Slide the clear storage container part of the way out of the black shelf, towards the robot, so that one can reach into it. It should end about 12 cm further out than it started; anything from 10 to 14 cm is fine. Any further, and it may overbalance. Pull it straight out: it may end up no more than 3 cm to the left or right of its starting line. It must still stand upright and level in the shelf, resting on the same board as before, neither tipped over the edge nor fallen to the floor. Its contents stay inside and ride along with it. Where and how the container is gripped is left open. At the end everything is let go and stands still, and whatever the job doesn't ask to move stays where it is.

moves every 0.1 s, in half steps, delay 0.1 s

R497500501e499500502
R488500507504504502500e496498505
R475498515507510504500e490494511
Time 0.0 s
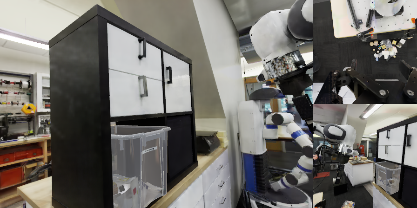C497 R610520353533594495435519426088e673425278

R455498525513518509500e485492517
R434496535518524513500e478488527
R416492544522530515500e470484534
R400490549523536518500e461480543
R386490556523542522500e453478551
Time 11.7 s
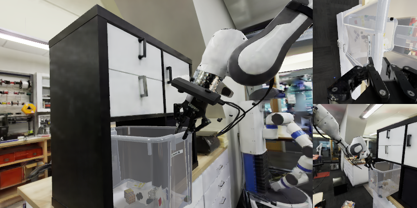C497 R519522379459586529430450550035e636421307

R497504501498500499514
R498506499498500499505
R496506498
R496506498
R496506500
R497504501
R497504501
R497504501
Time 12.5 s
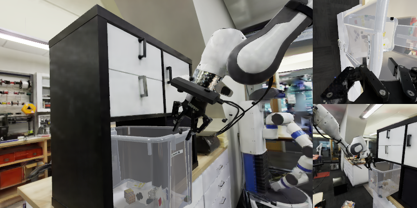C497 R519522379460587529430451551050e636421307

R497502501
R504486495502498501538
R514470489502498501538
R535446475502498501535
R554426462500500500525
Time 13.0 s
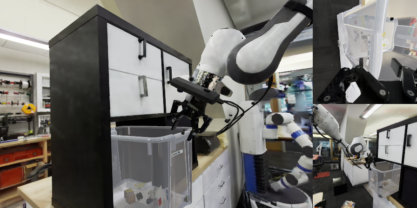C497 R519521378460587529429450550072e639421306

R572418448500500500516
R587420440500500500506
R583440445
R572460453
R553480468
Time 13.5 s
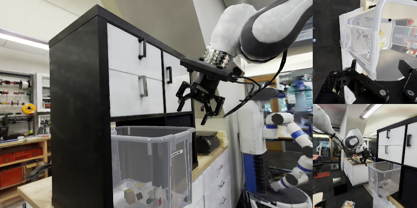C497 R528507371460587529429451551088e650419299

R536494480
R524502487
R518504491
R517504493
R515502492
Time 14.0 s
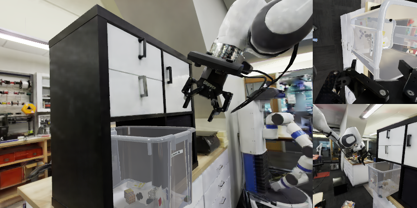C497 R530507370460587528429451551088e655419296

R514500494
R512498495
R508496497
R504498500
hold
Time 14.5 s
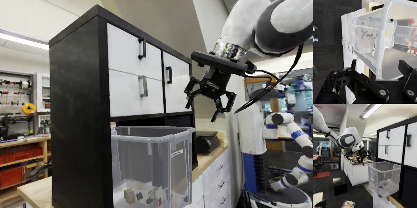C497 R532507369460587529429451551088e656420295

hold
R496500503
R496500503
R496500503
R496500503
R496500503
R496500503
R496500503
R496500503
R496500503
R496500503
R496500503
R496500503
R496500503
R496500503
R496500503
R496500503
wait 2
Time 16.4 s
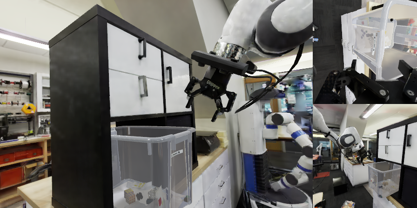C497 R532507369460587529429451551088e656420295

hold
hold
hold
hold
hold
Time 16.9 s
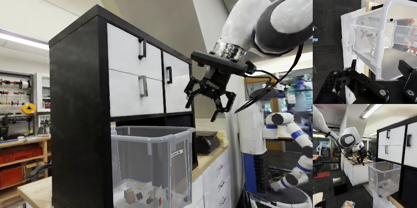C497 R532507369460587529429451551088e656420295

done
